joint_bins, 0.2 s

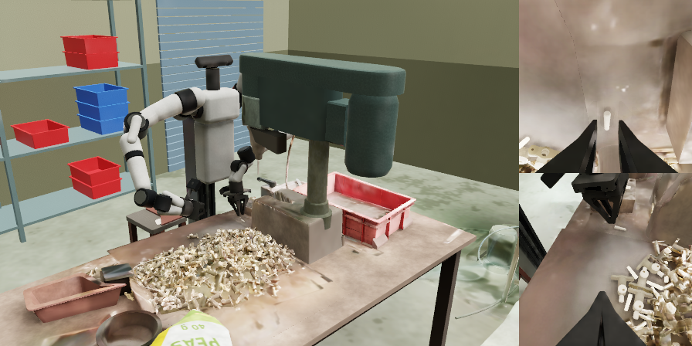R joints -25 78 -54 -80 44 -51 -83, 285 -291 110, -19 86 -46, 98 22 0, 0. L joints -52 19 -99 -110 -62 7 -72, 259 -86 31, 23 -2 -97, 9 100 0, 17. Camera 1577 -1185 832, -69 63 -34, 67 74 0

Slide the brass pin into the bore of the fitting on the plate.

128 128 128 128 128 128 128 0 130 127 127 131 126 128 128 49
